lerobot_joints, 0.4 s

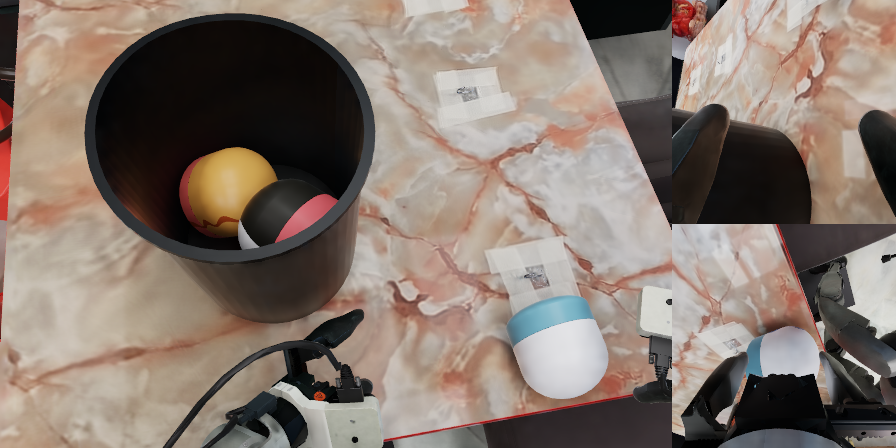R joints 7 -73 -2 45 12 -24 76, 155 -391 364, 20 30 -93, -88 47 -4, 73. L joints -19 25 -63 -25 38 32 -25, 226 -88 380, 47 -75 -48, -69 3 -73, 73. Camera 64 -22 1044, 42 -11 -90, -24 -97 0
{"right_j1.pos": 7.2, "right_j2.pos": -72.9, "right_j3.pos": -2.1, "right_j4.pos": 44.6, "right_j5.pos": 12.4, "right_j6.pos": -24.4, "right_j7.pos": 76.4, "right_grip.pos": 100, "left_j1.pos": -18.7, "left_j2.pos": 24.7, "left_j3.pos": -62.8, "left_j4.pos": -25.5, "left_j5.pos": 38.0, "left_j6.pos": 32.1, "left_j7.pos": -24.8, "left_grip.pos": 100}

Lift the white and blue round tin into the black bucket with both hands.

{"right_j1.pos": -3.5, "right_j2.pos": -64.8, "right_j3.pos": 5.2, "right_j4.pos": 53.6, "right_j5.pos": 3.5, "right_j6.pos": -26.8, "right_j7.pos": 72.5, "right_grip.pos": 100, "left_j1.pos": -18.7, "left_j2.pos": 24.7, "left_j3.pos": -62.8, "left_j4.pos": -25.4, "left_j5.pos": 38.0, "left_j6.pos": 32.1, "left_j7.pos": -24.9, "left_grip.pos": 100}
